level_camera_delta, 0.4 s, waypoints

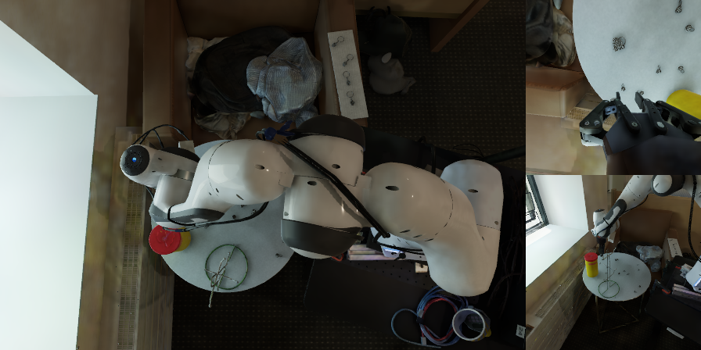R -273 1033 138, 1 100 0, 20 -1 -98, 40. Camera 1011, 0 99 15, 100 0 0

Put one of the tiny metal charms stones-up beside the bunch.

R496554500500500501499
